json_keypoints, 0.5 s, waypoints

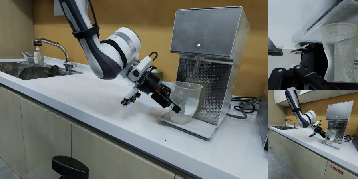R 597 -357 75, 24 -85 -47, 96 28 0, 83. Camera 58 -500 268, 82 51 -27, 55 -83 9
{"arm": {"points": [567.9, -254.9, 131.8, 547.3, -370.8, 75.2, 646.6, -342.4, 75.0]}}

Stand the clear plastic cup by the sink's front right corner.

{"arm": {"points": [571.0, -253.0, 130.7, 551.2, -369.5, 74.9, 650.2, -340.0, 74.0]}}
